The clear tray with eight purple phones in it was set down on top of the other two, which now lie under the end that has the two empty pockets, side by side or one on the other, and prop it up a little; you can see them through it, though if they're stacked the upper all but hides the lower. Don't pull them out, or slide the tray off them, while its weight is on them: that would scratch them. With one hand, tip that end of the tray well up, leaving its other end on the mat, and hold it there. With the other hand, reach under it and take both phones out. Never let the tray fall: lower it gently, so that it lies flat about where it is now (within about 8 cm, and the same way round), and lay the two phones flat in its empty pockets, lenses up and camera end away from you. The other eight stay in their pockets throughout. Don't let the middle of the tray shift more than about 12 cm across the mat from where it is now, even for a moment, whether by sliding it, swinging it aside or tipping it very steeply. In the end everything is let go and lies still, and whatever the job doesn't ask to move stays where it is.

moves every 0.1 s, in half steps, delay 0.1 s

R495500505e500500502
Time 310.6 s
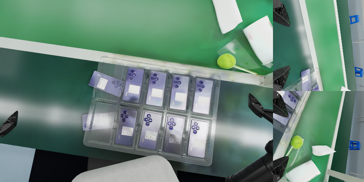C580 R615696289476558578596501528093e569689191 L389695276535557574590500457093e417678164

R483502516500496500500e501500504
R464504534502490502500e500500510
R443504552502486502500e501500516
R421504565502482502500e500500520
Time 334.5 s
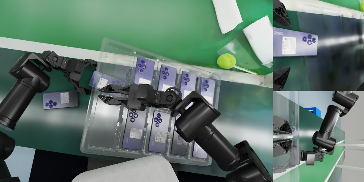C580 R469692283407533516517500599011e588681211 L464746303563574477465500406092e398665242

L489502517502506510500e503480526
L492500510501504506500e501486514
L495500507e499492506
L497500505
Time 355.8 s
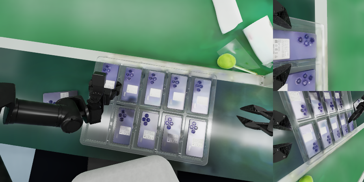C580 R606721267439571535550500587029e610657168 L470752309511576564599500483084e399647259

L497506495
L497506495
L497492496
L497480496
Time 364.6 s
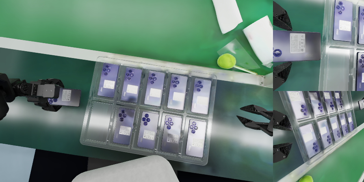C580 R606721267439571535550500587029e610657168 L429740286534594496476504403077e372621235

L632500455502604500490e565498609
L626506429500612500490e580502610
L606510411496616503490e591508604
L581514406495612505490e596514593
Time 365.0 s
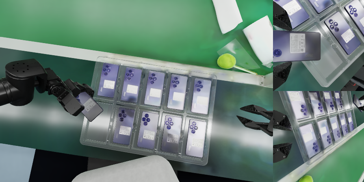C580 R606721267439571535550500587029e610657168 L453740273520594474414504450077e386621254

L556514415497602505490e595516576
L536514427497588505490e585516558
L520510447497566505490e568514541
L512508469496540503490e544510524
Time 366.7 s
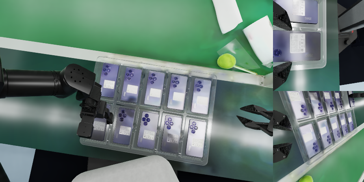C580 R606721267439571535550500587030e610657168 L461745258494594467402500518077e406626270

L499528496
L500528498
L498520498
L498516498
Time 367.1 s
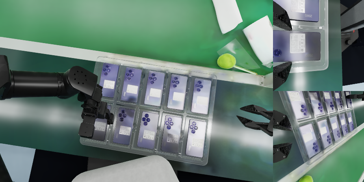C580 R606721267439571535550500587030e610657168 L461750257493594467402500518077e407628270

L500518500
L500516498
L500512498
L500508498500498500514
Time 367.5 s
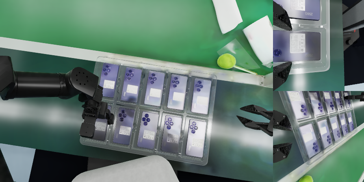C580 R606721267439571535550500587030e610657168 L461752257493594467402499518077e408630270

L500504498500498500508
L498502498500500500506
L498500498
hold
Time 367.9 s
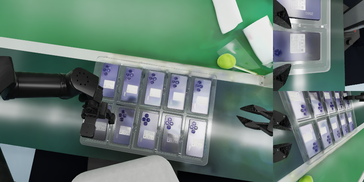C580 R606721267439571535550500587030e610657168 L461753257494594467402499517084e408630270

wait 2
L500488500
L500476500
L499470504
L501480506
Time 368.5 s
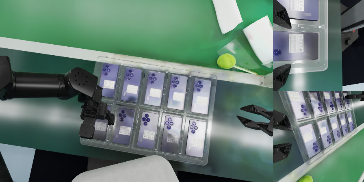C580 R606721267439571535550500587030e610657168 L461749257493594466402499517084e407629270

L501480504500500500508
L500474502500500500508
L501468504502500500506
L503476504
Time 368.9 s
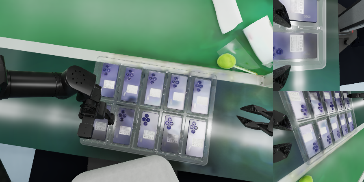C580 R606721267439571535550500587030e610657168 L461745257494594466402500518092e405626269

L501488506
L501496504
hold
hold
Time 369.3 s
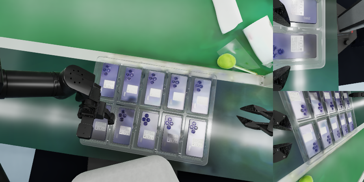C580 R606721267439571535550500587030e610657168 L461743257494594467402500518092e404625269

L501498504
L501498504
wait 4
L487496507e489498494
L453480518e459492478
L410464529500498498500e426484456
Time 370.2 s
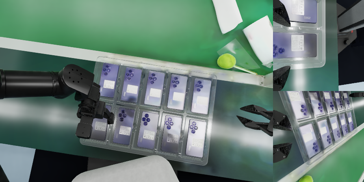C580 R606721267439571535550500587030e610657168 L457742258493594466402500518092e400624266

L380452533e408480437
L370450524e409482427
L387458515e427488431
L424474507e454494452
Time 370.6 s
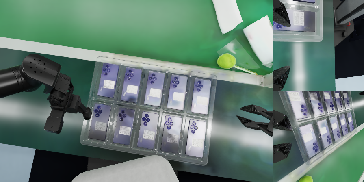C580 R606721267439571535550500587030e610657168 L433732262494594466402500517092e386621256

L468488502e482498481
L494496499
hold
hold
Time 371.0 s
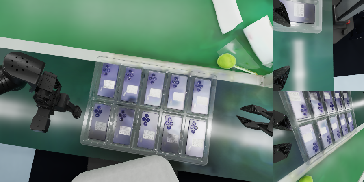C580 R606721267439571535550500587030e610657168 L429731263495594467401501516092e381620251

hold
hold
hold
hold
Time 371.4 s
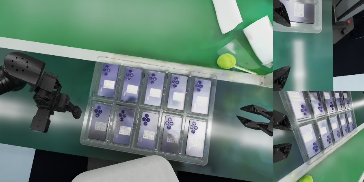C580 R606721267439571535550500587030e610657168 L429731263495594466401501517092e381620251

hold
hold
hold
hold
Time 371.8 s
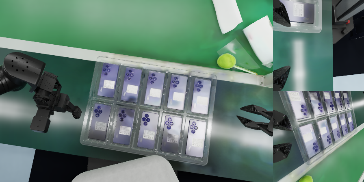C580 R606721267439571535550500587030e610657168 L429731263495594466401500517092e381620251

hold
hold
hold
hold
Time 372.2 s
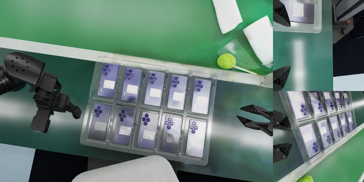C580 R606721267439571535550500587030e610657168 L429731263495594466401500517092e381620251

done
